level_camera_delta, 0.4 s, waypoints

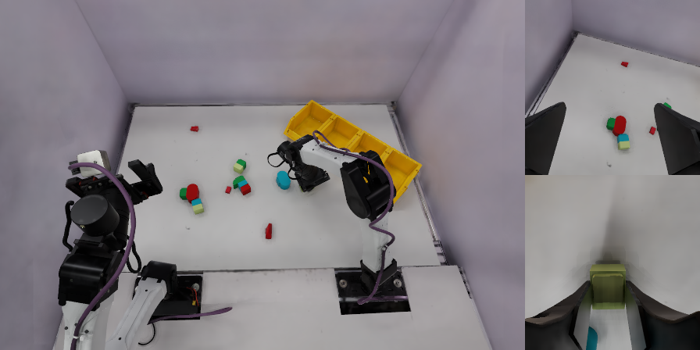R 178 908 508, 48 86 19, 32 3 -95, 31. L -297 563 343, -20 11 97, 96 -18 21, 95. Camera 931, 1 86 51, 100 -1 0

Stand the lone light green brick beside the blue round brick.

R500504493497502501469 L500500500
